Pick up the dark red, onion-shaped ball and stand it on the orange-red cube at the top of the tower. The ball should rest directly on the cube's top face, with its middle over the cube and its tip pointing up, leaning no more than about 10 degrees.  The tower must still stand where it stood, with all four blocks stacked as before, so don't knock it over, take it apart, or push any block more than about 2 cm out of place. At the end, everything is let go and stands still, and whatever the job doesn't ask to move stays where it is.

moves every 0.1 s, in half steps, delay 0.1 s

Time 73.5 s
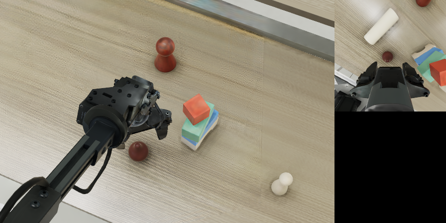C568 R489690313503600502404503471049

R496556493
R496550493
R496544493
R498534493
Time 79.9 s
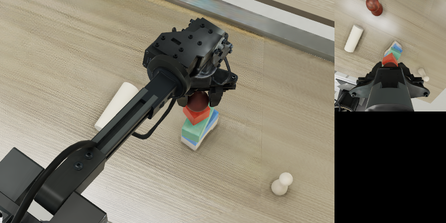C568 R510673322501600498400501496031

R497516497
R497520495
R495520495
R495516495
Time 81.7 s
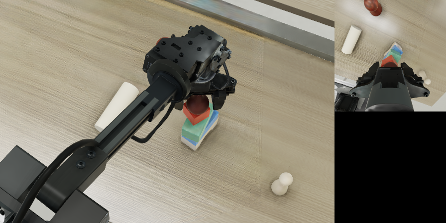C568 R510677323502600499400502496042

hold
R500484500500500500508
R500468500500500500508
R500442500500500498505
R503426505
R503428505
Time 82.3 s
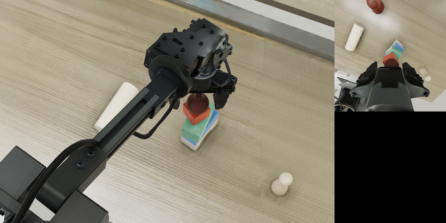C568 R509672322499600496400499496049

R501434502
R501458502
R501478502
R500488500
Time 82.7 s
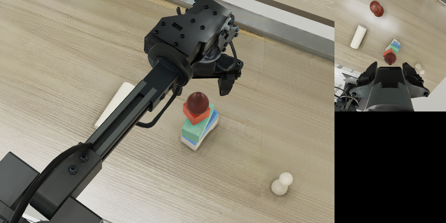C568 R510663322500600497400500497049

R498490501
R498490501
R500490500
R500492500
R500494500
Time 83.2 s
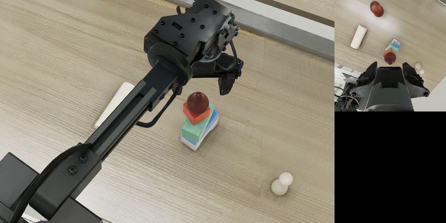C568 R510663322500600497400500497049

hold
hold
hold
hold
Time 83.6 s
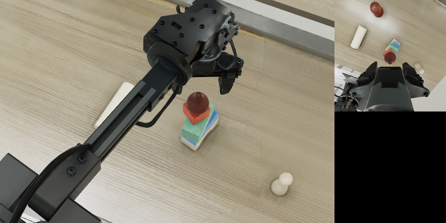C568 R510662322500600498400500497049

hold
hold
hold
hold
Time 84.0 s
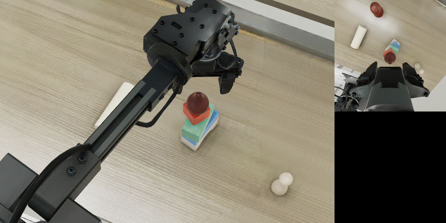C568 R510662322500600498400500497049

hold
hold
hold
hold
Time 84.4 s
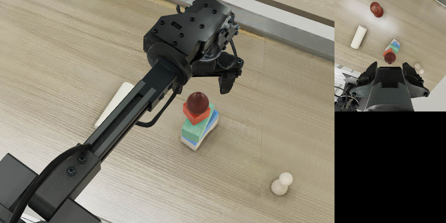C568 R510662322500600498400500497049

hold
hold
hold
hold
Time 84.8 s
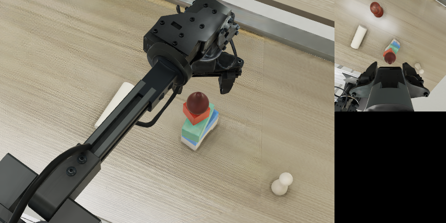C568 R510662322500600498400500497049

done
